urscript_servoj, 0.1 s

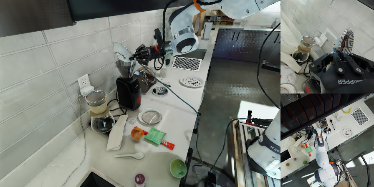R joints -20 6 7 -119 112 136 14, 720 -50 393, 86 46 -20, 48 -66 58, 11. Camera 348 574 640, 39 -74 -55, -90 -44 -3
servoj([-0.3455, 0.1126, 0.1162, -2.0786, 1.9548, 2.3728, 0.2392])
rq_move(224)

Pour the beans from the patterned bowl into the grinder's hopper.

servoj([-0.3805, 0.1866, 0.0987, -2.0121, 1.9034, 2.2530, 0.4216])
